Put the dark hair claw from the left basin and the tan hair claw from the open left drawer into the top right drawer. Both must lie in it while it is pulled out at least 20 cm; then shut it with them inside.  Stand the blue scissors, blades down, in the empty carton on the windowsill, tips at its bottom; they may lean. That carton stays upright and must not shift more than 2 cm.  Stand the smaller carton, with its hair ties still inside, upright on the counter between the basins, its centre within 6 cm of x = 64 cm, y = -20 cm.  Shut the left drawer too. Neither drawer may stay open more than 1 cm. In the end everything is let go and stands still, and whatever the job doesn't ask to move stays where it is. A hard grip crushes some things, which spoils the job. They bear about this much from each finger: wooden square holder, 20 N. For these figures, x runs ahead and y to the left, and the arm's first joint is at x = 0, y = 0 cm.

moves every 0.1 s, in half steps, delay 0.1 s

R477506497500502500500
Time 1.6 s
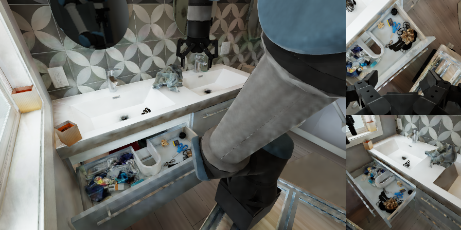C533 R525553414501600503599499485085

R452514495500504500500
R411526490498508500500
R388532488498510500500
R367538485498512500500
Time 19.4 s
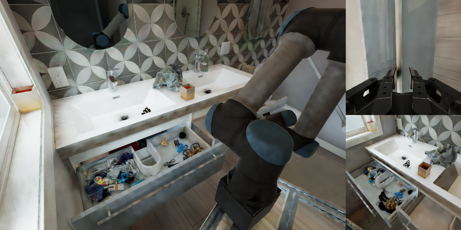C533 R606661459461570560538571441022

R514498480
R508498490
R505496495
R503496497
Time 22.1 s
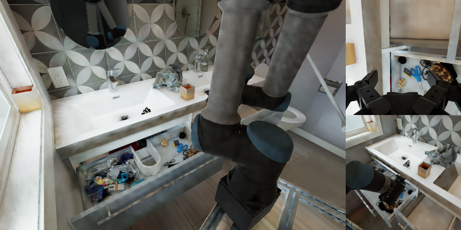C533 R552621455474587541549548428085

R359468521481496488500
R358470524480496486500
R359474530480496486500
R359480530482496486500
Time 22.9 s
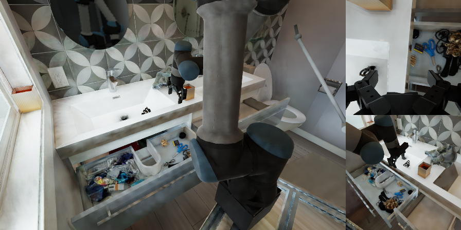C533 R502612466488598518559521422085

R365514553483496488500
R365518555483494488500
R371528556483494490500
R380536556486496491500
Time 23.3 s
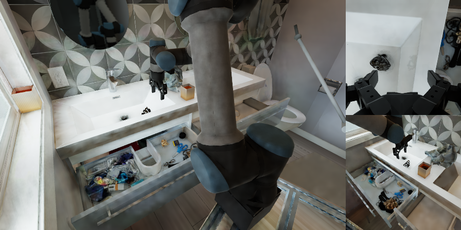C533 R478614476496600507562508422085

R403556552490498492500
R420568552492498494500
R449570537495498497500
R468560528
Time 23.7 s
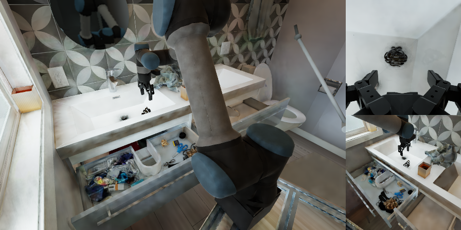C533 R461623486500600501563501423085

R486536510
R491518504
R493506498
R495506497
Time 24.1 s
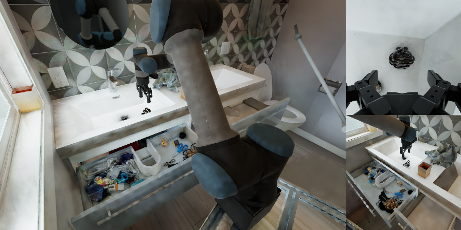C533 R459628488500600500564500423085

R495506497
R495506497
R496504499
R498504499
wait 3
R498524500500502500500
R496546501500504500500
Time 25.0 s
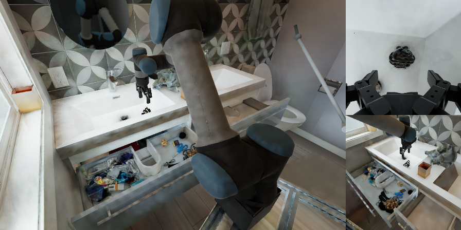C533 R458629488500600500564500423085

R494574501500506500500
R494584499498508500500
R496584499
R498578499
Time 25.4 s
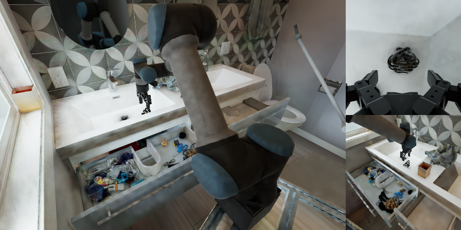C533 R457641488500600500561500420085

R500568500
R502566500
R502550500
R501540498
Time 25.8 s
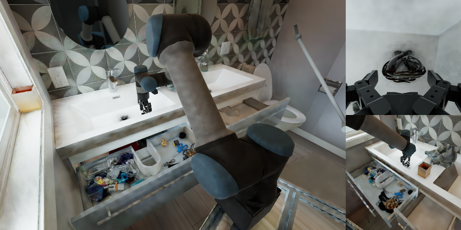C533 R457654489500600500560500420085

R502520500
R502510500
R502500500500500500460
R502500500500500500460
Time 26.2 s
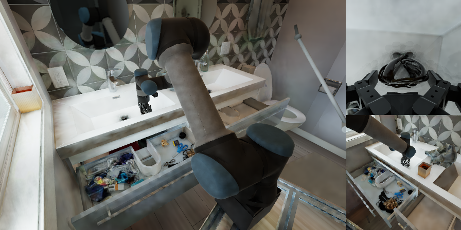C533 R457657488500600500560500420084

R502500500500500500460
R502500500500500500460
R500500500500500500460
R500500502500500500460
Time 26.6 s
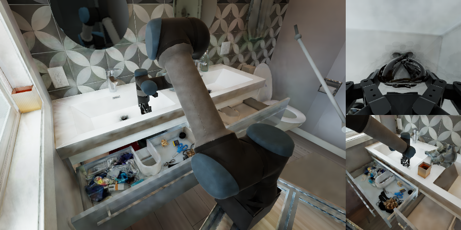C533 R457657488500600500560500420073

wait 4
R502484500
R502466500
R502440500
R500426502
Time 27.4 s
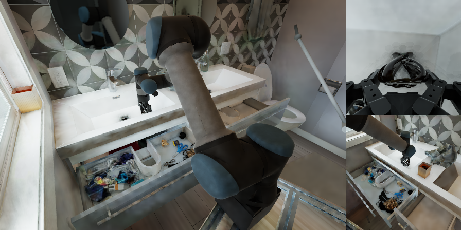C533 R457654488500600499560499420072

R500444502
R499472504
R499490504
R499492504
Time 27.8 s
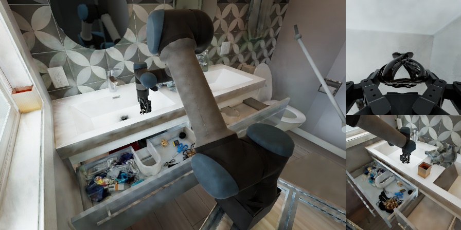C533 R457647488500600499560499420072

R500492502
R500492502
R500494502
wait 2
R501472498
R505446495
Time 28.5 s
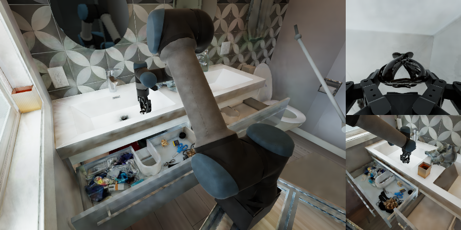C533 R457646488500600499560500420072

R520410471
R535394448
R561392428
R577400426
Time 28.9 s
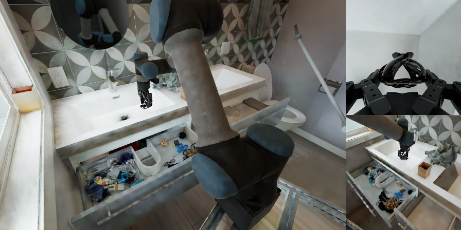C533 R461630482500600500560500420072

R605428432
R623450440
R640478448
R643490453
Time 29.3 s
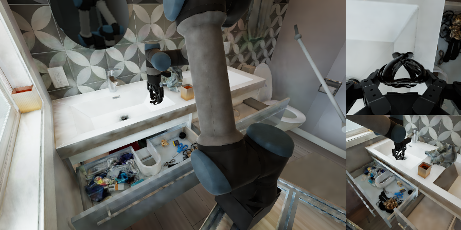C533 R481618470500600499560500420072

R645502463500502500490
R647506469502506500490
R649516485502512500490
R649522495500516500490
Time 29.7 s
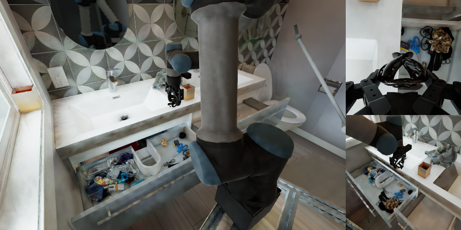C533 R507618463500600500558500419072

R648532516500522500490
R644536527500526500490
R638546543500530500490
R633552550498532500490
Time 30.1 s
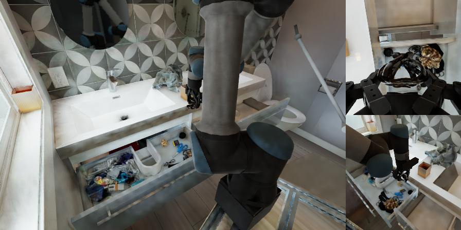C533 R534623466500600500546501411072

R630556555498536500490
R630556555500536500490
R630558555500536500490
R630558555500536500490
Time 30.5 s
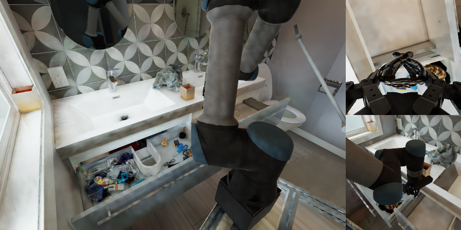C533 R558632476500600500526500403072

R624566555500534500490
R620572553500532500490
R606588549498528500490
R595598543498524500490
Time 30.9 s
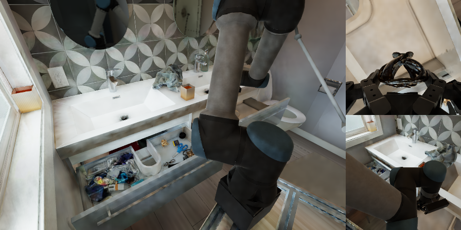C533 R580644486500600501505501400072

R572614534498516500490
R556622528500512500490
R537630518
R528634514
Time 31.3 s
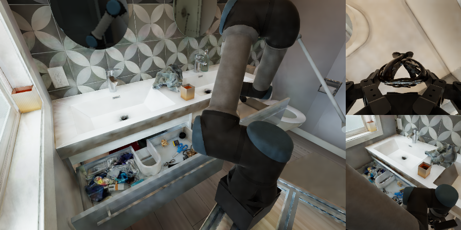C533 R593663492500600500495500400072

R519624510
R514614509
R507584502
R502562500
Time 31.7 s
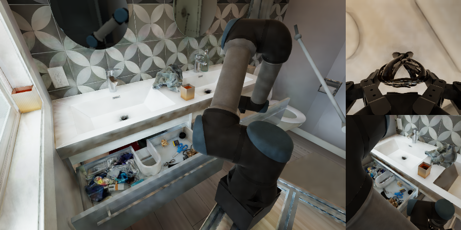C533 R597684494500600500494500400072

R500532498
R500518498
R500508498
R500506498
